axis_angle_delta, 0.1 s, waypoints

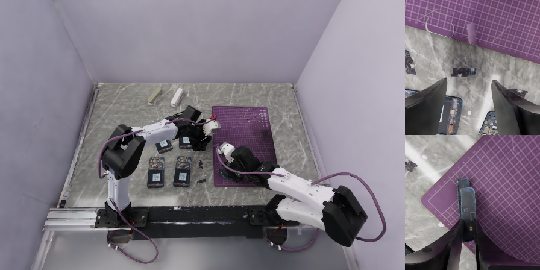R 174 -139 52, 43 43 -80, 73 -69 2, 16. L 324 -24 56, 14 -65 -75, -97 -24 3, 61. Camera -181 10 954, 52 -3 -85, -1 -100 3

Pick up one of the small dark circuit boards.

right position: 0.2 1.3 0.5; rotation: 0.72 -0.37 0.59 5.0; gripper: 0.0
left position: 0.9 -0.6 -0.3; rotation: -0.21 -0.76 0.61 2.3; gripper: 6.1
